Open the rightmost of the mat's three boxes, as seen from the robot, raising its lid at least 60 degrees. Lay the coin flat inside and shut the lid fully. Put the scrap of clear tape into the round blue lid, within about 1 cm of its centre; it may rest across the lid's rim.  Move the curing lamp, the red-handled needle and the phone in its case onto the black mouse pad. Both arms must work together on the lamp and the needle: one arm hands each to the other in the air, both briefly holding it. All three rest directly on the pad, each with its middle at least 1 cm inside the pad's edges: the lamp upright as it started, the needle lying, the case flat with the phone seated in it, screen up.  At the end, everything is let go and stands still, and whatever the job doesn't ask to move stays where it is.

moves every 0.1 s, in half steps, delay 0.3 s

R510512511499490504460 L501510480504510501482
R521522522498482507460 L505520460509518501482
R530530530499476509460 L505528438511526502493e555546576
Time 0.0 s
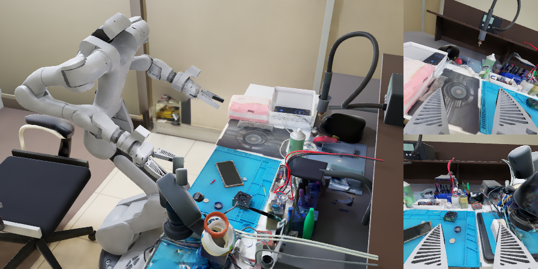C535 R480765575584542464462497407119e338721650 L525767701585541467479469407119e370721741

R535534532500470511460 L506530430513530502500e571554585
R528524524498478507460 L506522451511522502500
R530522523498478507483 L508522452511522502500
R532534531500472511500 L508528442513526502500
R528524524498478507500 L507520450511522500500
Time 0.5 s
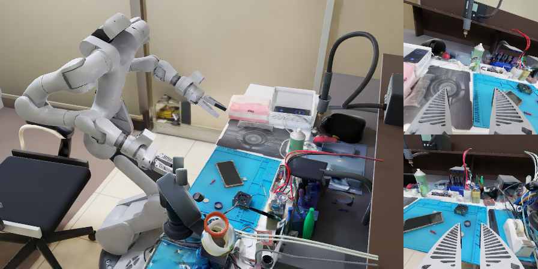C535 R486772582585548481481494402027e340731639 L526773689577546455462476411100e381729752

R530522523498478507500 L506520447511524500500
R532532529498472511500 L506528436511530502500
R527524520496478508500e527532422 L507520449509524501500
R529522521496478508500 L507518449511522500500
R531532527497472510500 L505528437513528502500
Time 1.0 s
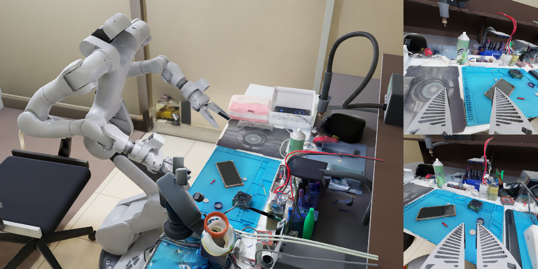C535 R492780590583556500504494400024e345741623 L528780676565553445444484419100e398740760

R528524519498478507500 L507520450511524500500e592520524
R528526524498478507500 L510520452511524500500
R531532533500472511500 L506528440513528502500
R527524522499478509500 L508520452511522500500
R530522519496478508500 L510518452511522500500
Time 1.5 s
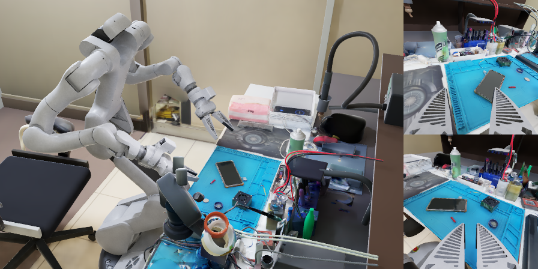C535 R498787596577562515525493403024e355747604 L530786663552559438429490431100e421747764

R531532531497472510500 L506526440511528502500
R528522518496478508500 L511518455509522501500
R530520517498478507500 L513518455511522500500
R532530529499474509500 L506526440513528502500e619476488
R531518516496480506500 L514516457511520500500e599474492
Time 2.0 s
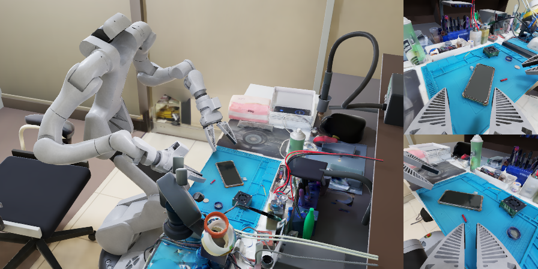C535 R505795603567568530545495411024e368750588 L532792650538566435416495446100e447748764

R528506507497484503500 L525512470509516497500
R521508510499486503500 L517516466510518498500
R520506508499488503500 L515510465508516499500
R515504507499490503500 L515506471506514500500
R513500502 L510504486504508501500
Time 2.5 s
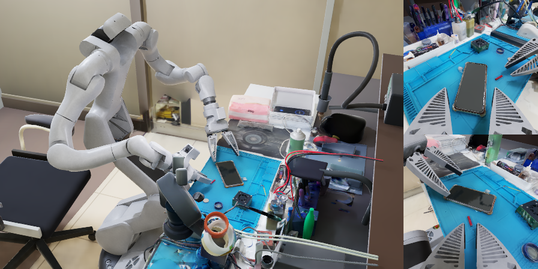C535 R509801608556573541560499420024e380749578 L532799638523573435407498464100e468744761

R509496501 L513500489504506499500
R504498501 L503506484502508499500
R503498501 L506504487502506499500e533478497
L505504490503506501500e531478497
L517502494504504499500
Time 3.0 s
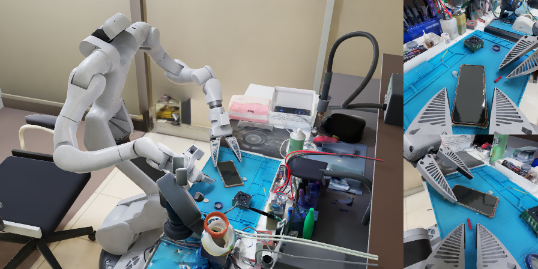C535 R511802609553573543563499422024e385749575 L533800632517575436404499472100e479740757

L509502490504504499500
L504502488502504499500
L503502490502504499500
L502500495e515486501
L501496496e510488503
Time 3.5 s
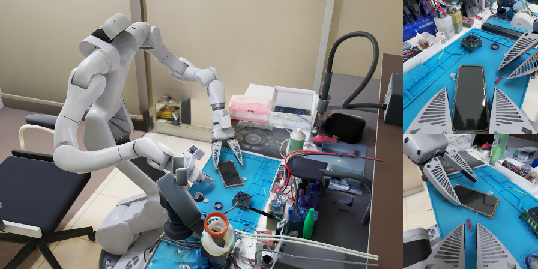C535 R511802609553573543563499423024e385749575 L534802630515577438403499476100e485737755

L510498503
L504500501
hold
hold
L503504497
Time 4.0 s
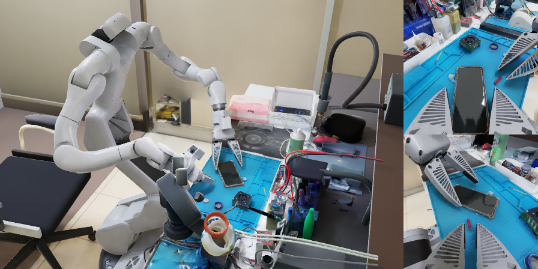C535 R511802609553573543564499423024e385749575 L534802629514577438403499478100e487735755

L504506492
L504506492
L505504492
L505506492
L506506494e508492499
L506506494e511490500
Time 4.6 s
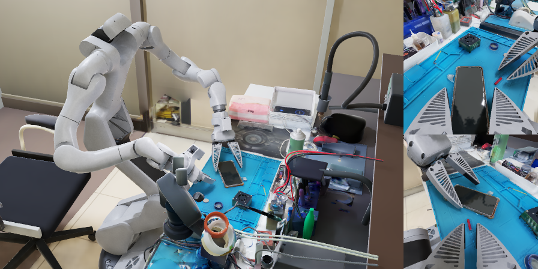C535 R511802609553573543564499423024e385749575 L534803628513577438403499478100e487735754

L511504494
L506504494
L502506495
L503510497
L504510499
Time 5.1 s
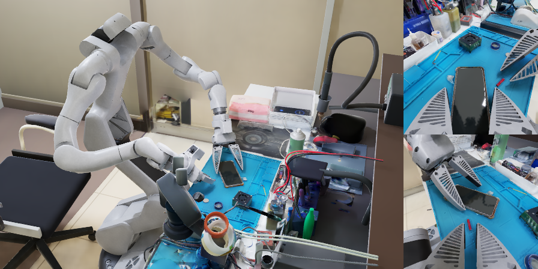C535 R511802609553573543564499423024e385749575 L535805626514577438403499477100e489735753

L504506499
L502506499e506490504
L502506499e508490505
L508502504
L505502502
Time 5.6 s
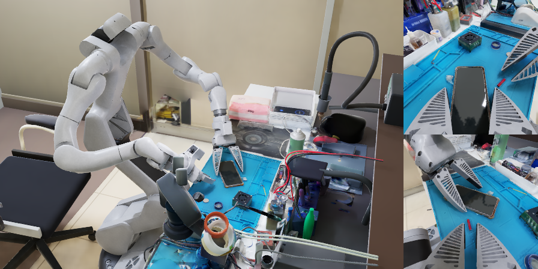C535 R511802609553573543564499423024e385749575 L534807625513577438403498478100e489735753

L502504499
L500506500
L502504499
L502504499
L501506502
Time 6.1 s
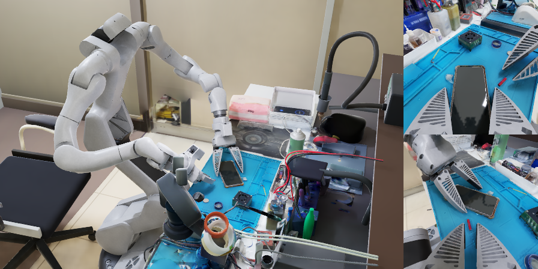C535 R511802609553573543564499423024e385749575 L535808625514577438403499477100e490734753

L500500500
hold
hold
hold
L500500500500500500469
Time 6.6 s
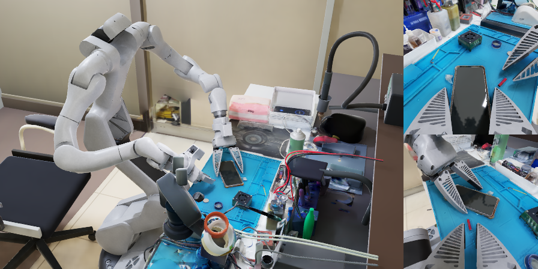C535 R511802609553573543564499423024e385749575 L535808625514577437403499478100e490734753

L500500500500500500469
L501502502500500500484
L498502501500500500489
L498502501500500500489
L498502501500500500489
L498500501
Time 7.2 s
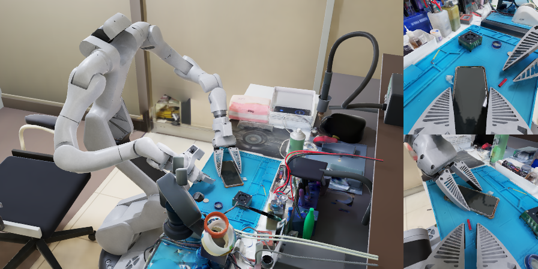C535 R511802609553573543564499423024e385749575 L535808625514577437403499477081e490733754

L498500501
L499482504
L500462506
L503466533500508500490
L507478559500514500490
L511486564500514500490
L508492563500514500490
L506498570498516501490
L508500576500516500490
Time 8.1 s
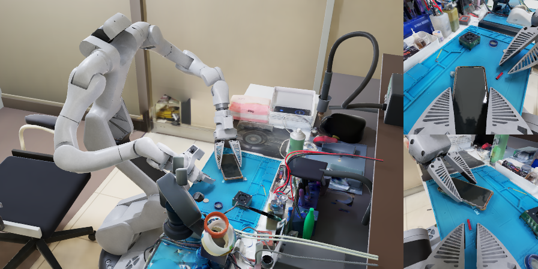C535 R511802609553573543564499423024e385749575 L536802634510577437401499484081e490726761

L510502579502514499490
L509500578500514500490
L507502576500516500490
L507502576502516499490
L507500576500516500490
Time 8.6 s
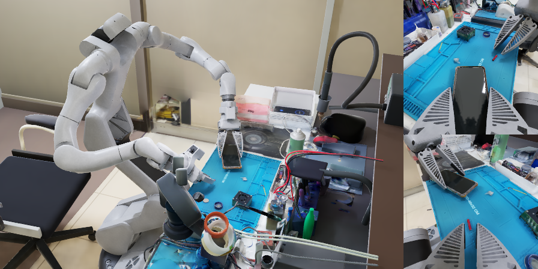C535 R511802609553573543564499423024e385749575 L538802652501577436400499497081e487713772

L508498576500516500490
L507500576502514499490e482490515
L508498574499516498490e483498512
L493510573499516503490
L499504573501516502490
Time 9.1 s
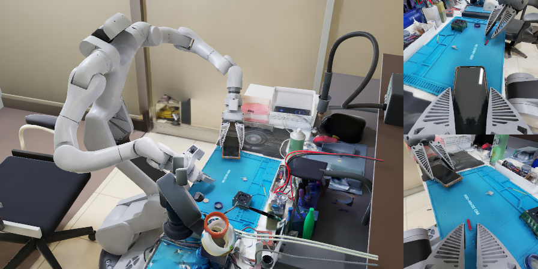C535 R511802609553573543564499423024e385749575 L542801670494577437401500510081e485705777

L506498570500514500490
L509496559500512500490
L504498545500510500490
L503500533499508498490
L501504527500508500490
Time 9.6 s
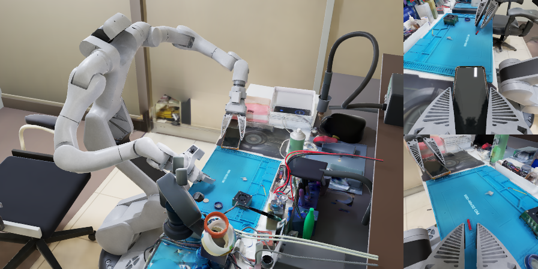C535 R511802609553573543564499423024e385749575 L542803688484577438403499523081e483704778

L500504523500508500490
L502500516500506500490
L500500513
L498498507
L497502503
